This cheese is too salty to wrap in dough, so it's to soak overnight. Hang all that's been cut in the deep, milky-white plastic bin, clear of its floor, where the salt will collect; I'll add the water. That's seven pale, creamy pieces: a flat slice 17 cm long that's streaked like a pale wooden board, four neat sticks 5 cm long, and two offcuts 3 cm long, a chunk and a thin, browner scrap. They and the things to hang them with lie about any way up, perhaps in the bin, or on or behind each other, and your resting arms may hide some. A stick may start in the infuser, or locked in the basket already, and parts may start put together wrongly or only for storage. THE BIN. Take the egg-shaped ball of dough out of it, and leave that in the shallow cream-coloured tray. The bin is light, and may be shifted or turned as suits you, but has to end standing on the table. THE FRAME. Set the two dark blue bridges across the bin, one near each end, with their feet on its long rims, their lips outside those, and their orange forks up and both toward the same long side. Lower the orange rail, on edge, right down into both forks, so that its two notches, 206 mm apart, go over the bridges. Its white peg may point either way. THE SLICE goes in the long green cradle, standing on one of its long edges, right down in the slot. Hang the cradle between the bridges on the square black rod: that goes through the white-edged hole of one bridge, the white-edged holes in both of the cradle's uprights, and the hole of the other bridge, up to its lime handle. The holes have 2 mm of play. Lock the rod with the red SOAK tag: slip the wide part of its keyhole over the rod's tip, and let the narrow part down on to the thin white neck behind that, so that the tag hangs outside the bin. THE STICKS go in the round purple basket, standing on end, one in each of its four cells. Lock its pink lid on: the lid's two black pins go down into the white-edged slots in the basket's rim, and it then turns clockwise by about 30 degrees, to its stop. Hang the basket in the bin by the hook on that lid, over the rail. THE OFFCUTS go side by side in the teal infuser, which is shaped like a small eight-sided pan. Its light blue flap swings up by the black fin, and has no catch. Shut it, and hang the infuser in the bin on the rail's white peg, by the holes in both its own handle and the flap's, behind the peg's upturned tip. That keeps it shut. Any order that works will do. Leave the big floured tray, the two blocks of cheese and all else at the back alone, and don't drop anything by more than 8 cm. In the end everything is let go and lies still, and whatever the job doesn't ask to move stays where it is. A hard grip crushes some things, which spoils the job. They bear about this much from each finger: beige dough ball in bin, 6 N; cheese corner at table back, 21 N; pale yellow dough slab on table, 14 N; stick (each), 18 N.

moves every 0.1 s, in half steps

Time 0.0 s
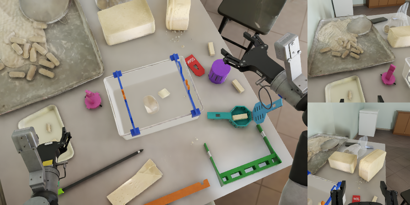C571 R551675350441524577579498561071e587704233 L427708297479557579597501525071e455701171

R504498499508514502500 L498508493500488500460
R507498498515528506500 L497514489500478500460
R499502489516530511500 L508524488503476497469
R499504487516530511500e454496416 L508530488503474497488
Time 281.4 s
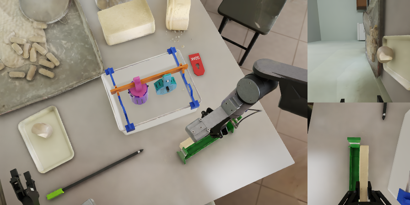C571 R537720300470594483446498584013e627640277 L408713270455499589501600501068e473690143

R520514466
R512520479
R505522489
R502522494
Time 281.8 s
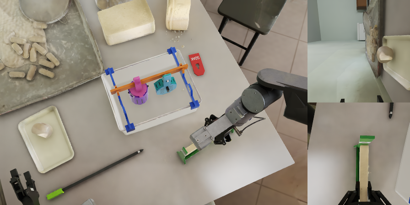C571 R539723297470594484447497585013e629640274 L408713270455499589501600501068e473690143

R499520496
R499522498
R499522498
R501520496
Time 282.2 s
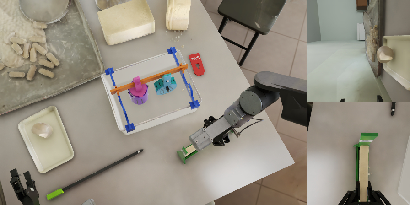C571 R539727297470594484447497585013e629641275 L408713270455499589501600501068e473690143

R501512496
R501512498
R499514498
R499516496
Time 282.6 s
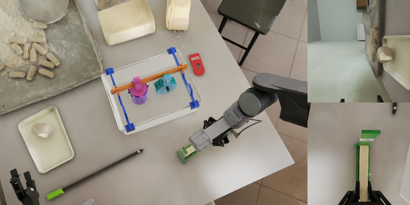C571 R539729297470594484447498585013e628642275 L408713270455499589501600501068e473690143

R499516496
R499512498
R499506498
hold
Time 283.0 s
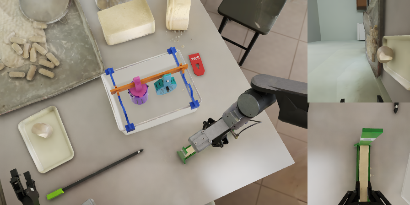C571 R539731296470594484447498585013e628642276 L408713270455499589501600501068e473690143

hold
hold
R501502498500498500514
R501502498500500500512
R501502498500500500508
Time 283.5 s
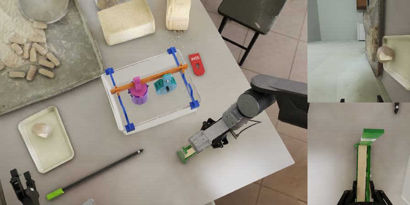C571 R539731296470594484446498584024e628642276 L408713270455499589501600501068e473690143

hold
hold
hold
R500468500
R500434500
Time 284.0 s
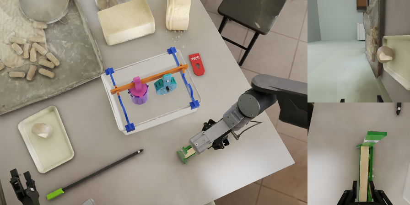C571 R539728295471594482446499584024e628642276 L408713270455499589501600501068e473690143

R469434512496500505500
R443454517491498510500
R450474515491498508500
R444484515491498508500
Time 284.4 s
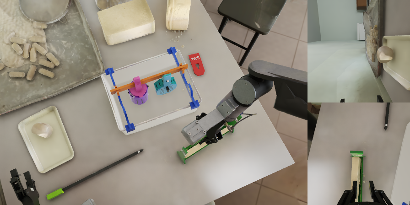C571 R531720297467591476445502584024e624642280 L408713270455499589501600501068e473690143

R432492514487498511500
R421494513484496512500
R454498509492498506500
R451498503494498505500
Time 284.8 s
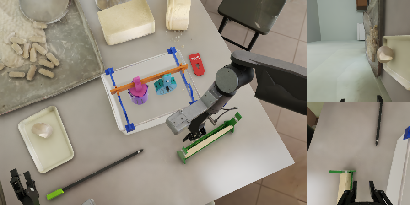C571 R519719298462587468443505582024e615646286 L408713270455499589501600501068e473690143

R437496501492498506500
R423496499491498510500
R452498501494500507500e465498521
R456500487501498502500e470494518
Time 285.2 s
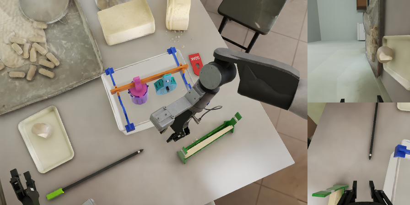C571 R508719297458583463442507581024e608648291 L408713270455499589501600501068e473690143

R445500480508498500500
R430498467508496502500
R459498478
R460502474504500501500
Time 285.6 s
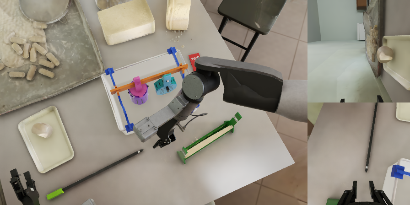C571 R497720293458585467442503581024e601649294 L408713270455499589501600501068e473690143

R449508467508502500500
R439510451508500500500
R461504468
R460510474501502504500
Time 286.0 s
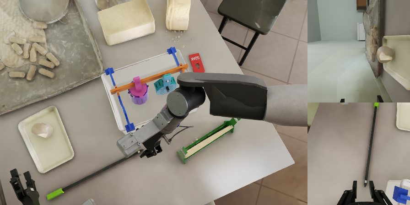C571 R488721286457586471443499582024e595652295 L408713270455499589501600501068e473690143

R447518476499506510500
R437522465495504511500
R461514478496504505500
R459516482493504508500
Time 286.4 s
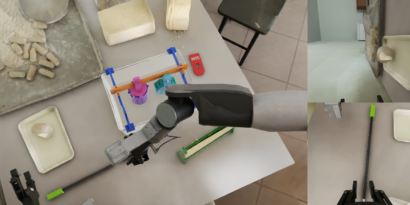C571 R478725282451583471446497584024e589657295 L408713270455499589501600501068e473690143

R445522482490508512500
R442530477488508513500
R459518482493506510500
R468516489494506507500
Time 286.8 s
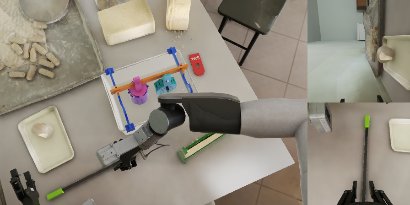C571 R469730278444577469450498587024e585664293 L408713270455499589501600501068e473690143

R465512490493504508500
R467514491493504508500
R475512493494504505500
R479508494496504505500
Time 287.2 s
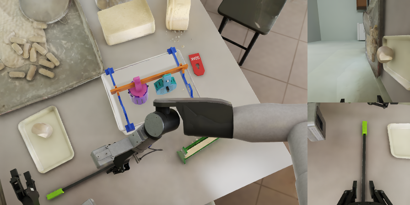C571 R463733276440573468452499588024e582668292 L408713270455499589501600501068e473690143

R480504496496504505500
R487506496
R486504498497502503500
R486502498
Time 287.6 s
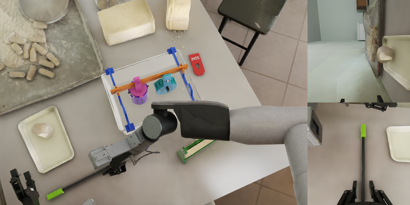C571 R461734275438571467453500588024e581669291 L408713270455499589501600501068e473690143

R486504498497502503500
R488502499
R494500500
R497496503
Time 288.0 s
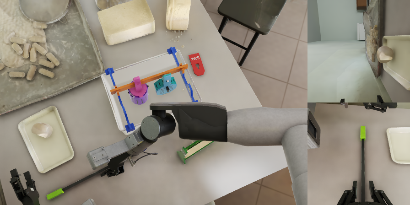C571 R459735275437570467454500589024e580670290 L408713270455499589501600501068e473690143

R497496503
R497498503
R497498503
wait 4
R491508495
R486516492
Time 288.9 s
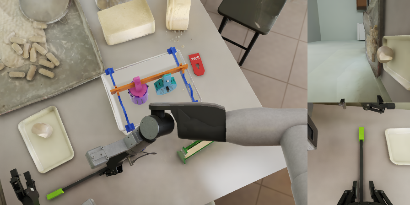C571 R458735275436570467454500589024e579671290 L408713270455499589501600501068e473690143

R484520489
R490518491
R492514491
R494514492
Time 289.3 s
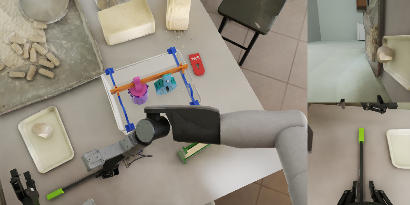C571 R455737274436570467454500589024e576672289 L408713270455499589501600501068e473690143

R494516492
R493516494
R493514494
R497510495
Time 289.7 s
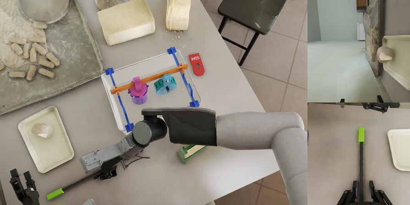C571 R454739273436570467454500589024e574673289 L408713270455499589501600501068e473690143

R501506496
R502504499
R502504499
R502504499
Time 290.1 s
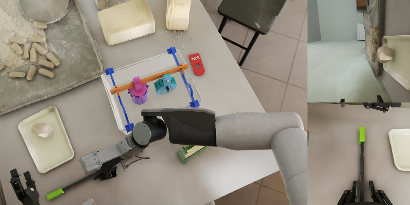C571 R454740272436570467454500589024e574673289 L408713270455499589501600501068e473690143

hold
hold
hold
R500500500500500500475
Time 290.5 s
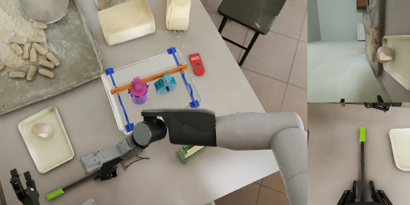C571 R454740272437570467454500589019e574674289 L408713270455499589501600501068e473690143

R500500500500500500475
R500500500500500500486
R500500500500500500493
R500500500500500500493
R500500500500500500493
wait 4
R501468504
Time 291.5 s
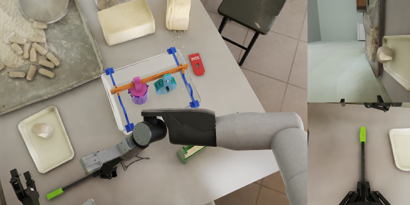C571 R454740272437570467454500589008e574674289 L408713270455499589501600501068e473690143

R504438507502502499493
R509410528507502496493
R516404540510502493493
R499402548509508490493
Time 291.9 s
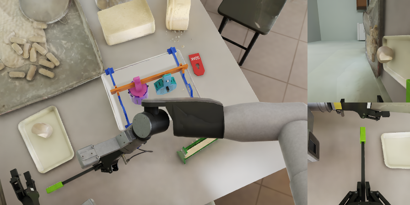C571 R457725277441575471456500590008e575667293 L408713270455499589501600501068e473690143

R481406543507512492493
R454424528501516496493
R437444517497518497493
R448466508494514498493
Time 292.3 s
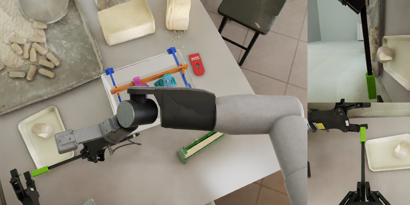C571 R449713282441578478467502594008e568662295 L408713270455499589501600501068e473690143

R447472516495508503493
R449482525495506503493
R459484519
R473494521498496506493
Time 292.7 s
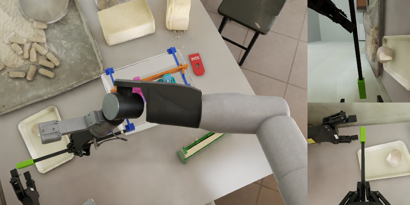C571 R441710286439576477469504595008e561661294 L408713270455499589501600501068e473690143

R480500525500490508493
R487508532503492505493
R493502519503494503493
R494502513501494502493
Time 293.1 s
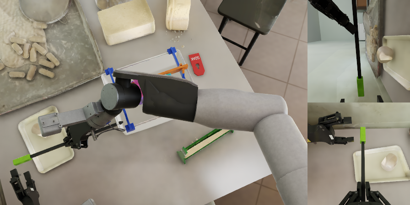C571 R438711290438574474464502593008e559659295 L408713270455499589501600501068e473690143

R494502513501494502493
R495504517501494502493
R494502513501494504493
R494504515503496503493
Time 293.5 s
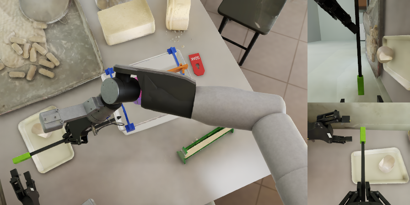C571 R437712293437573472460500592008e558658295 L408713270455499589501600501068e473690143

R494504513501496502493
R495500509501496502493
R498500506
hold
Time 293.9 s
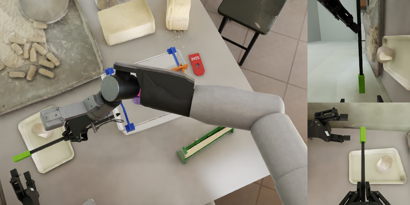C571 R437713295437572472458499591008e557658295 L408713270455499589501600501068e472690144

hold
hold
L491502516500500500495
L483504529501500498495
L486504527501502498491
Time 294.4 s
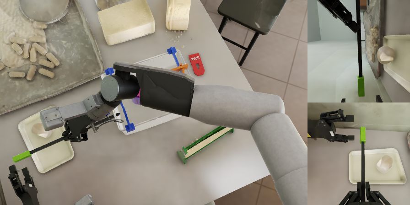C571 R437713294437572472458499591008e557658295 L406713274455499589501600501064e471692146

L489502522500502500491
L492502521500500500491
L493502519500500500491
L495502511500500500491
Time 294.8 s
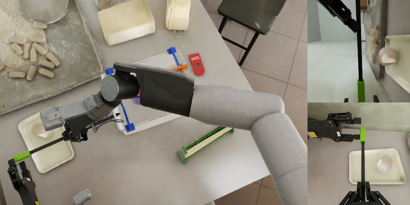C571 R437713294437572472458499591008e557658295 L404713277455499589501600502051e469694149

L495502509500500500491
L495502511500500500491
L494502515498500499491
L494500515498500499491
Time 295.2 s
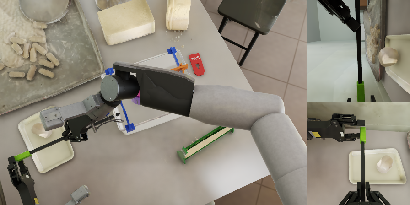C571 R437713294437572472458499591008e557658295 L403713279455499589501600501040e468695151

L497500510500500500491
L499502504500500500493
hold
hold
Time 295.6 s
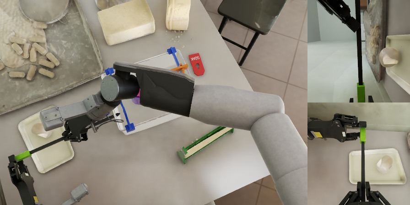C571 R437713294437572472458499591008e557658295 L402713280455499589501600501031e467695152

hold
hold
L500500500500500500470
L500500500500500500470
L500500500500500500482
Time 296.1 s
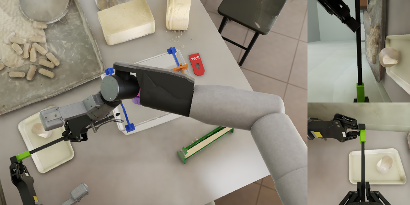C571 R437713294437572472458499591008e557658295 L402713280455500589501600501015e467695152

L500500500500500500487
L500500500500500500487
L500500500500500500487
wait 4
R499500502500500500519
R499500502500500500519
R500500500500500500515
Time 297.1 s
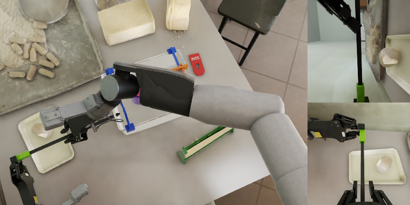C571 R437713295437572472458499591023e556658295 L402713280455500589501600501015e467695152

hold
hold
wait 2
R513468506
R526438512
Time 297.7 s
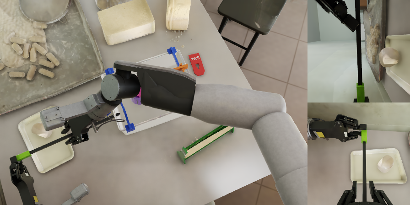C571 R438710294438573471457499590025e558657295 L402713280455500589501600501015e467695152

R527438522490510505500
R526458524478520510500
R529484523472526511500
R527492520472526511500
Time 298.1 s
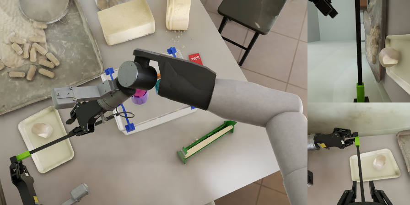C571 R443701299429564470470510595025e567659296 L402713280455500589501600501015e467695152

R525494515472526511500
R524494517472526511500
R526494518470526510500
R526494518470526510500
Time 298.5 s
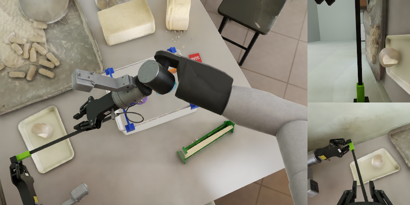C571 R447699301420554472484526595025e575667293 L402713280455500589501600501015e467695152

R526494518472526511500
R526494518472526511500
R526494518470526510500
R526496518470526510500
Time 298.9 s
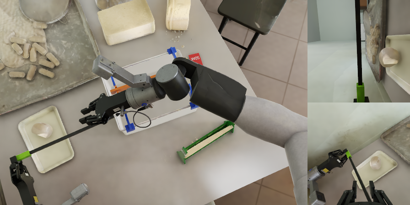C571 R452697305411540479500546589025e584675286 L402713280455500589501600501015e467695152

R526496518472526511500
R527496516472526511500
R527494516472526511500
R526494518472524511500
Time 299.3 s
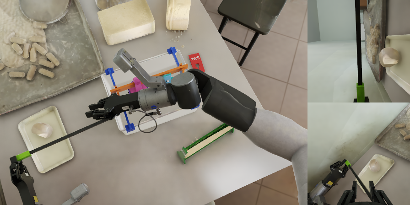C571 R456695309405530489511563577025e590682279 L402713280455500589501600501015e467695152

R526494518472524511500
R525494520472526511500e521536450
R529496517472526511500e521536448
R529494515471528513500
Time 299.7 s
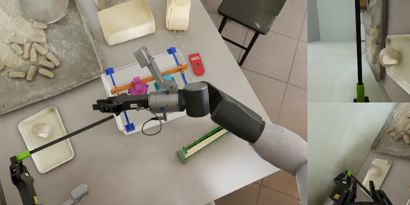C571 R461693313402521502518578560025e595688270 L402713280455500589501600501015e467695152

R548498508478530510500
R568504501485534510500
R578512489494528505500
R577518479504522499500
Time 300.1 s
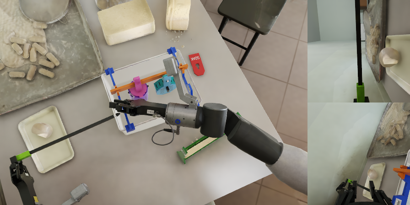C571 R472693313403516519523584550025e605691259 L402713280455500589501600501015e467695152

R576516480509520498500
R550514485504512499500
R551516483507512496500
R561512482516514496500
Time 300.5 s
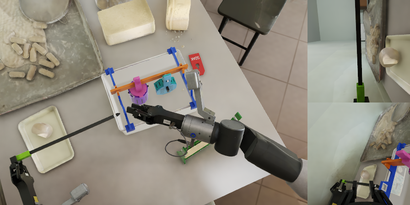C571 R483694311406515531530580552025e616688250 L402713280455500589501600501015e467695152

R572518473516514494500
R549518481509510496500
R549516481509510496500
R562514480516514496500
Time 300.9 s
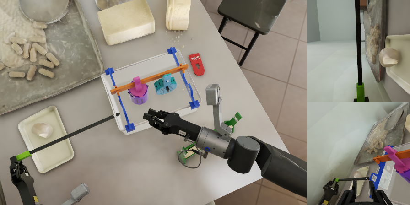C571 R496696307410512542537572559025e626680241 L402713280455500589501600501015e467695152

R570520472517514492500
R548520478508508494500
R548516478507508496500
R562512480516512496500
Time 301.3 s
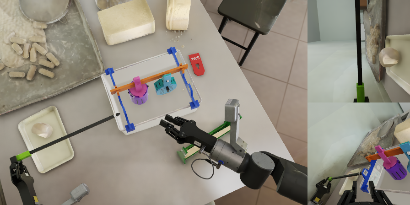C571 R508698303414509551544565562025e634672235 L402713280455500589501600501015e467695152

R570520472517514492500
R548520478508510494500
R548518478507510496500
R562514480516514496500
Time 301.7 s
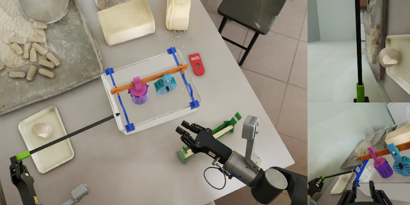C571 R519699299419505559551556565025e639664230 L402713280455500589501600501015e467695152

R572522475516514494500
R551522483508510494500
R549520483508510494500
R562514480516512494500
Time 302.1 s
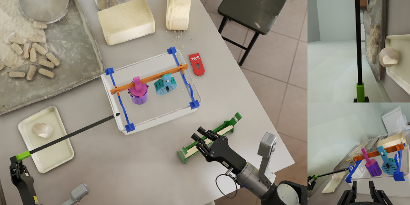C571 R530701296424500565558548566025e641659225 L402713280455500589501600501015e467695152

R574522476514516494500
R552520486507512496500
R551518488510512495500
R563512485517514492500
